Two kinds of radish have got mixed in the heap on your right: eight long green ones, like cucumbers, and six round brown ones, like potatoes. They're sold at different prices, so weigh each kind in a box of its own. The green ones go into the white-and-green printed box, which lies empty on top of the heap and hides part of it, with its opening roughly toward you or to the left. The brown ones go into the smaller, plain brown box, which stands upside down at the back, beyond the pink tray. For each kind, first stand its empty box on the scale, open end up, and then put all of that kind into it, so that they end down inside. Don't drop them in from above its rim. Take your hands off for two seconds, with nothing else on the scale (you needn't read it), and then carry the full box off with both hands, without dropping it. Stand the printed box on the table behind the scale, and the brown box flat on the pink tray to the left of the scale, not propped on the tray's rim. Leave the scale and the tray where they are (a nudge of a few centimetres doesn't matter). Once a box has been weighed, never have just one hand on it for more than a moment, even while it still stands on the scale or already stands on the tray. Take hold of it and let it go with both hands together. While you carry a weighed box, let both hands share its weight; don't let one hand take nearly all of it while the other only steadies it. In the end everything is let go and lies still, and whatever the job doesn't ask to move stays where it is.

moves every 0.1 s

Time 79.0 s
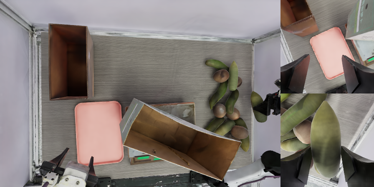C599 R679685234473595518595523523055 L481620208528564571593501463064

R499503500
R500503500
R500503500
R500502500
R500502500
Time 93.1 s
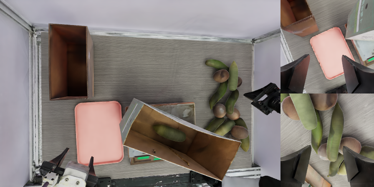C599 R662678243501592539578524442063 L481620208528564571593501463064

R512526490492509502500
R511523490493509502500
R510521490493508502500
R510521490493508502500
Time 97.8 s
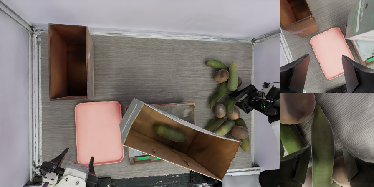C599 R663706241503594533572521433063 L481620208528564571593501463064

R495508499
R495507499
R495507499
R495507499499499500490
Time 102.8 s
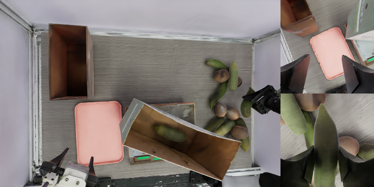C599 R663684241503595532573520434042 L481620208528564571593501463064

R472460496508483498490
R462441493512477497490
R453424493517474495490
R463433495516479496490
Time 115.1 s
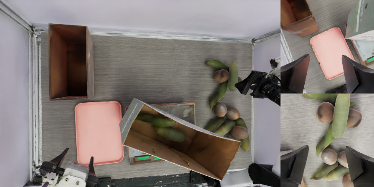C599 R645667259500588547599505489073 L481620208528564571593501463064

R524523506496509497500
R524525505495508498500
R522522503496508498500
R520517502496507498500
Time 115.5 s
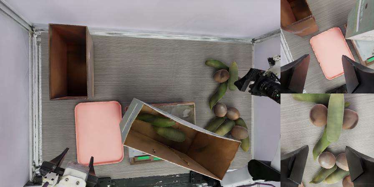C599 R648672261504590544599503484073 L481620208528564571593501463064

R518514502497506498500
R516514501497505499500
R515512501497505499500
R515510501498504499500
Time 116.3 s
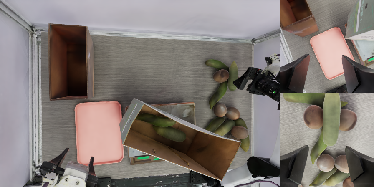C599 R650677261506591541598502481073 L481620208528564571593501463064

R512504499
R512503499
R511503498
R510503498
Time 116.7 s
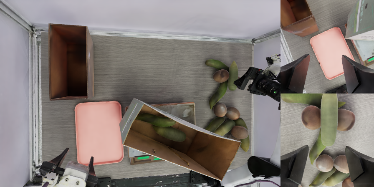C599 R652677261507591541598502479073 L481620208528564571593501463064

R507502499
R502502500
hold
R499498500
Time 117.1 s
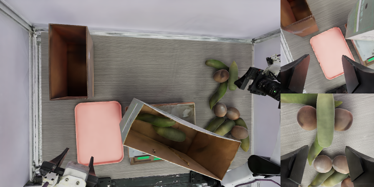C599 R653679261507592539598501478073 L481620208528564571593501463065

R499495500
R499495500
R498496500
R498498499
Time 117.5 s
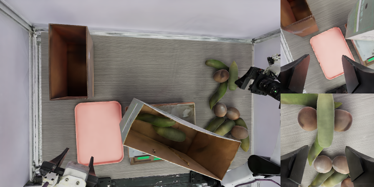C599 R654678261508591540598501478073 L481620208528564571593501463065

R499499498
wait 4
R498508503502500500500
R497516506504499499500
R497526505504499500500
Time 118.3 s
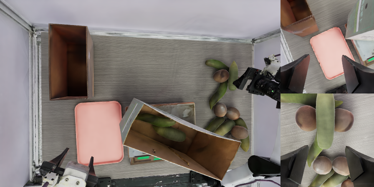C599 R653683260507592538598501478073 L481620208528564571593501463065

R499525506505500499500
R500516509507500499500
R500510510508500499500
R500506509508500499500
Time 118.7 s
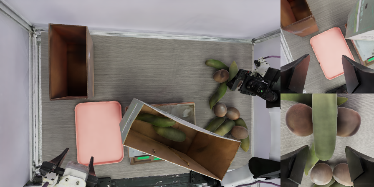C599 R653693260507593537598501479073 L481620208528564571593501463065

R500505507507500499500
R500503507507500499500
R499501506506500499500
R499499505506500499500
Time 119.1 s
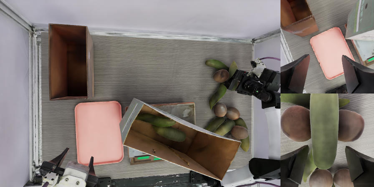C599 R653698260507592538598501479073 L481620208528564571593501463065

R499497504505500499500
R499494504505500499492
R499492503505500499492
R499491503504500499494
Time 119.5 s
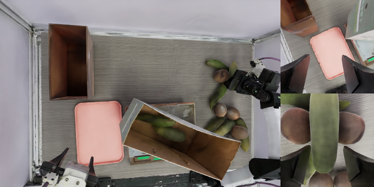C599 R653699261508591540598501479065 L481620208528564571593501463065

R499492502504500499500
R499491502504500500500
R499491502504500500500
R499492501503500500490
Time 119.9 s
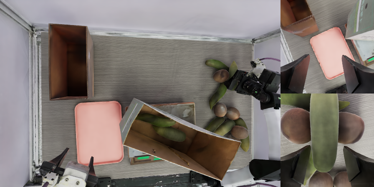C599 R653698261508591541598501479064 L481620208528564571593501463065

R499494501502500500490
R499498501501500500492
R498502500
R498504499
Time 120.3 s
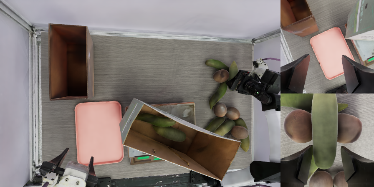C599 R653696262508590543598501479055 L481620208528564571593501463065

R498503499
R499502499499500500460
R499502500499500500460
R499502500499500500460
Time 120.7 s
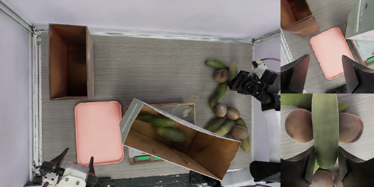C599 R653696261508590543598502479041 L481620208528564571593501463065

R500502500500500500460
R500501500500500500460
R500502500500500500460
R500494500
R500486500
R500470501
R500454501
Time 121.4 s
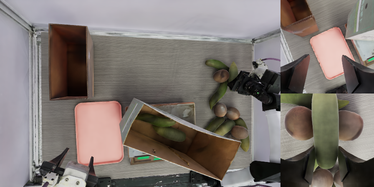C599 R653694260508591541598501479041 L481620208528564571593501463065

R501441504
R501439506
R500456501
R499474497495500501490
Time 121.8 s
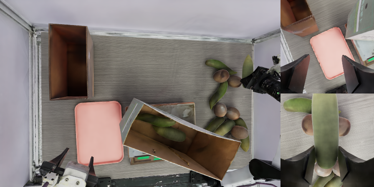C599 R654673264509587548598502479041 L481620208528564571593501463065

R498495493493500501490
R498504494493500501490
R498506495495500501490
R499502500
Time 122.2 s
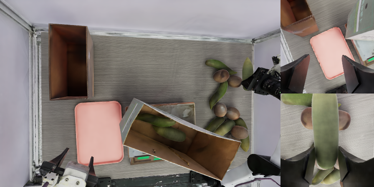C599 R653673261508591541598501479041 L481620208528564571593501463065

R499499504
R500497506
R500498506
R500499505
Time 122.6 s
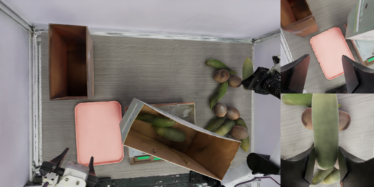C599 R653673262508590542598501479041 L481620208528564571593501463065

R500501503
hold
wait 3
R491489495502495502490
R481478490503490503490
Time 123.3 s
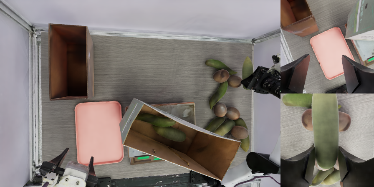C599 R653673262508590542598501479041 L481620208528564571593501463065

R467460482506483506490
R454442473508476507490
R461445474508479506490
R459437470510478506490
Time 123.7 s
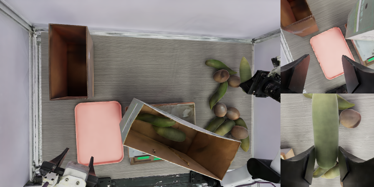C599 R643663259497588547600506495041 L481620208528564571593501463065

R459437468511478507490
R454436463512476507490
R463447470510480506490
R459441468513479506490
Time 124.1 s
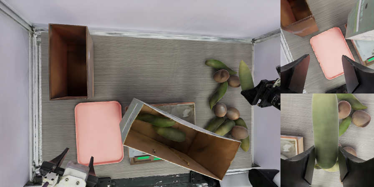C599 R633649252484584551599511513041 L481620208528564571593501463065

R457440465514478507490
R452438460514475508490
R461448467512479507490
R458445464514478507490
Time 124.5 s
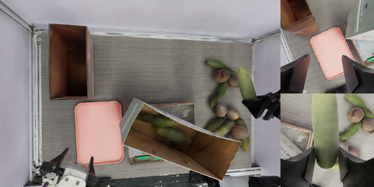C599 R622636244471578556594513531041 L481620208528564571593501463065

R457447460514478508490
R451447453515475508490
R460454462514479507490
R459451460516478508490
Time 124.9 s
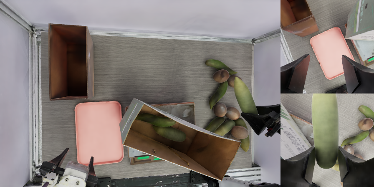C599 R611624235457570557587513548041 L481620208528564571593501463065

R463458462514479507490
R461463463513479507490
R460465463512478507490
R460466461512478506490
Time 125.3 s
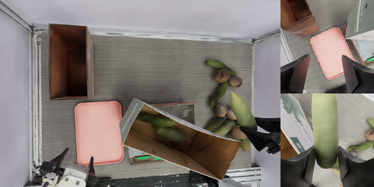C599 R602616227446563556577511563041 L481620208528564571593501463065

R461469460512478506490
R463471461511479505490
R462475459511478504490
R461481460509477502490
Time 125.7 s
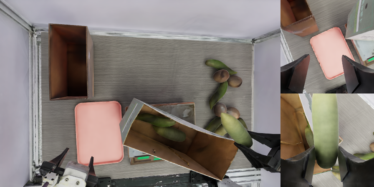C599 R591610217435558550565507576041 L481620208528564571593501463065

R465486465508479501490
R465498468504479498490
R466507471503480495490
R470509474502483494490
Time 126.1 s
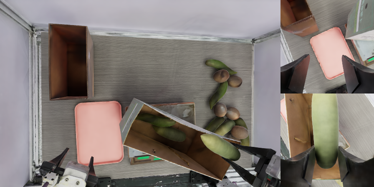C599 R579610208429559538549503587041 L481620208528564571593501463065

R477523483499488491490
R486533492498494488490
R490541499497497487490
R491541504498498487490
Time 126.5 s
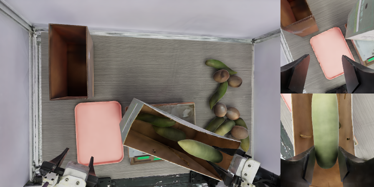C599 R574622204435571527542504591041 L481620208528564571593501463065

R493538506500499488490
R494537506500499489490
R497538504500499488490
R498538502499498488490
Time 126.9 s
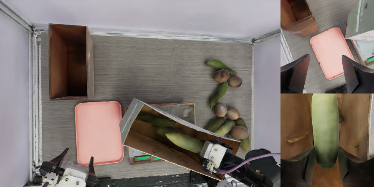C599 R572636205447582522542503591041 L481620208528564571593501463065

R499539502499498488490
R501541500498498488490
R502541500497499488490
R503536499497499490490
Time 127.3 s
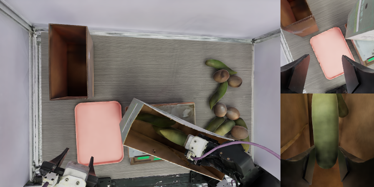C599 R572649204459589518541501591041 L481620208528564571593501463065

R503530500498499492490
R502522501498499495490
R502520499497498495490
R501518497497498496490
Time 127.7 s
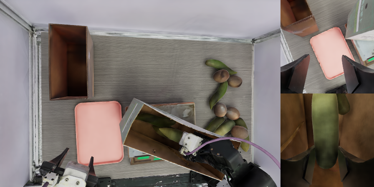C599 R573654204464592517542499591041 L481620208528564571593501463065

R501521496496498496490
R501522495495498495490
R501520496495498496490
R501519496496498496490
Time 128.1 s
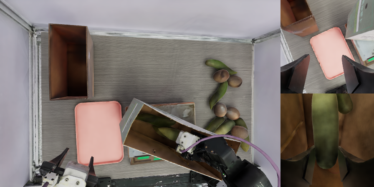C599 R573657204468593515541499591041 L481620208528564571593501463065

R501519495495498496490
R502519494495498496490
R501516495496498497514
R502514495496498498509
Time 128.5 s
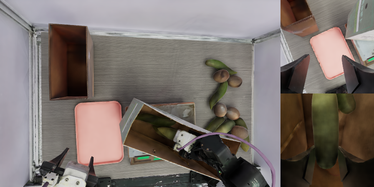C599 R573660203470594514541500591046 L481620208528564571593501463065

R501511495496498499509
R502511494496498498500
R503511493496498498500
R503511493495498498500
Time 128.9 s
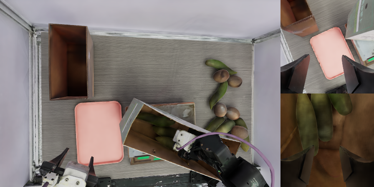C599 R573660204470594514541500591050 L481620208528564571593501463065

R503510493496498498500
R502506495497498499500
R501504496
R500501497
